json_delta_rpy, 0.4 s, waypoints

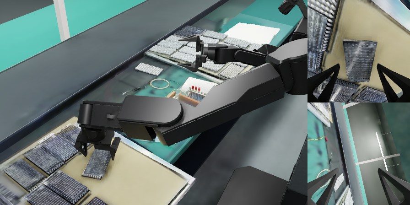R 478 -83 224, 91 42 -1, 12 -24 96, 99. L 516 440 70, 0 1 -100, -94 -35 0, 93. Camera -34 1019 892, 40 -69 -61, -86 -50 0

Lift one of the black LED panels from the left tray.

{"right": {"position": {"x": -0.1, "y": 0.0, "z": -0.2}, "rotation": {"roll": 0.0, "pitch": 0.1, "yaw": 0.0}, "grip": 1.00}, "left": {"position": {"x": -0.7, "y": -2.8, "z": -6.0}, "rotation": {"roll": 0.3, "pitch": 0.5, "yaw": -0.4}}}
